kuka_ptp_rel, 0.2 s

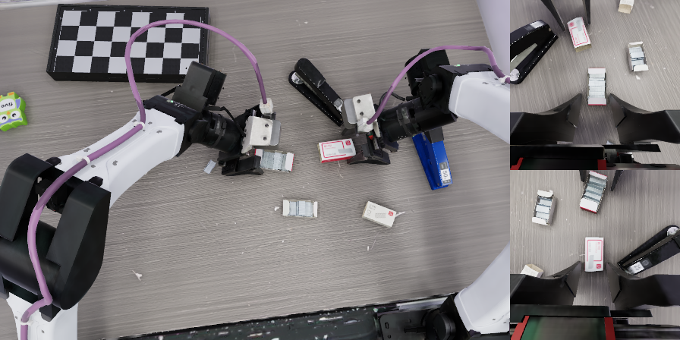R joints -3 116 70 -49 -49 -97, 342 -212 24, -2 76 -65, 100 4 1, 55. L joints -32 130 86 -22 53 62, 344 -42 22, -21 -81 -54, -97 26 0, 61. Camera 120 11 733, 27 -5 -96, -12 -99 2

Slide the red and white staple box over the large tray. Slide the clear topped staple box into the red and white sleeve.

R: PTP_REL {A1 -0.04, A2 -0.06, A3 0.02, A4 -0.07, A5 -0.05, A6 -0.03}
R: GRIP(54.3)
L: PTP_REL {A1 -0.02, A2 -0.01, A3 -0.06, A4 0.22, A5 -0.14, A6 -0.14}
L: GRIP(62.4)
